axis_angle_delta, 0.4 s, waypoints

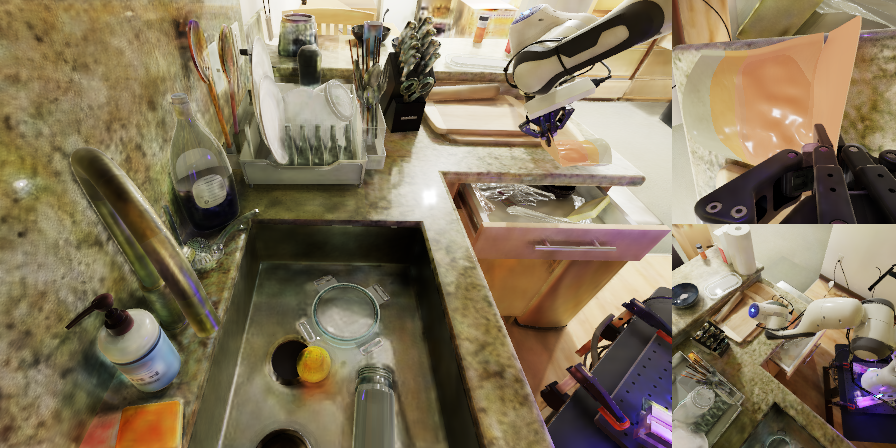R 570 -348 62, -36 -38 -85, 56 65 -52, 4. Camera 267 618 494, 58 -44 -68, -59 -81 2

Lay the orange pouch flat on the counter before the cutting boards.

position: 0.4 0.0 -1.5; rotation: -0.93 0.33 -0.17 3.4; gripper: 0.0
